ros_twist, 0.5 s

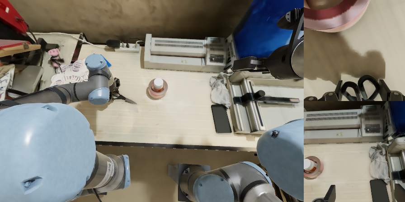R 372 -310 416, 48 1 -88, 0 -100 -2, 88. L 429 216 20, 0 0 -100, 92 -39 0, 58. Camera 101 -28 766, 38 2 -92, 7 -100 1

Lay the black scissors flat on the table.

right_twist: {linear: {x: 0.000, y: 0.000, z: 0.000}, angular: {x: 0.00, y: 0.00, z: 0.00}}
right_gripper: {position: 0.088}
left_twist: {linear: {x: 0.000, y: 0.000, z: 0.004}, angular: {x: 0.00, y: 0.00, z: -0.01}}
left_gripper: {position: 0.074}
